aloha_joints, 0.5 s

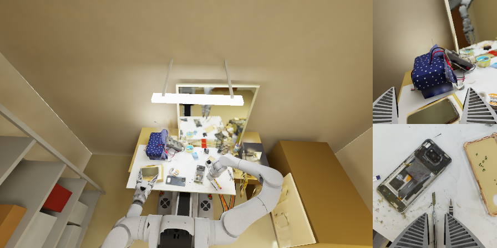R joints 17 -62 -121 -119 122 -53 -39, 422 -207 53, 15 5 -99, 56 -83 4, 28. L joints 164 36 -21 -167 -20 22 25, 370 251 226, 94 -2 -34, -13 -95 -29, 119. Camera -96 -50 1313, 65 4 -76, 5 -100 -1
[2.859, 0.633, -0.362, -2.911, -0.355, 0.391, 0.445, 0.99, 0.290, -1.079, -2.108, -2.084, 2.136, -0.924, -0.673, 0.23]

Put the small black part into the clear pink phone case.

[2.859, 0.633, -0.362, -2.911, -0.355, 0.391, 0.445, 0.99, 0.295, -1.081, -2.105, -2.088, 2.147, -0.930, -0.677, 0.24]
